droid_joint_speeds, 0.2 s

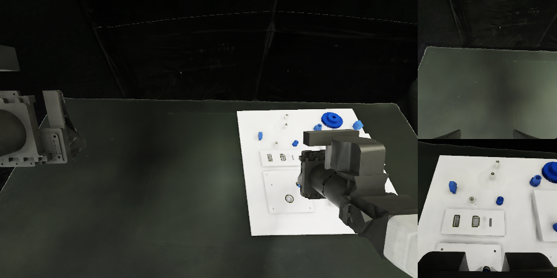R joints 3 83 38 -2 1 0, 340 -236 44, 69 2 -72, 4 -100 1, 10. L joints 1 71 72 -42 1 0, 330 253 234, 75 0 -67, 1 -100 1, 73. Camera 136 -12 539, 56 1 -83, 0 -100 -2

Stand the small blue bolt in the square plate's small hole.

[0.00, 0.00, 0.00, 0.00, 0.00, 0.00, 1.00, 0.00, 0.00, 0.00, 0.00, 0.00, 0.00, 0.02]
